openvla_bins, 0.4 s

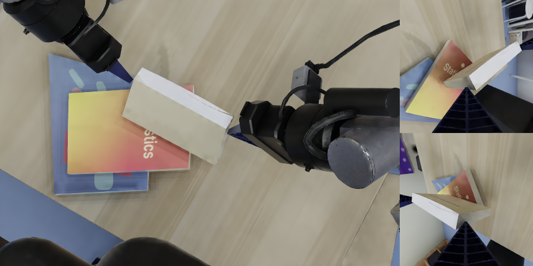R 52 -3 983, -57 -12 82, 69 48 55, 0. L -114 -89 996, 55 43 72, 54 48 -70, 0. Camera 1161, 0 -18 -98

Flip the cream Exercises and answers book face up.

161 137 126 147 137 127 0 162 136 127 148 138 126 0
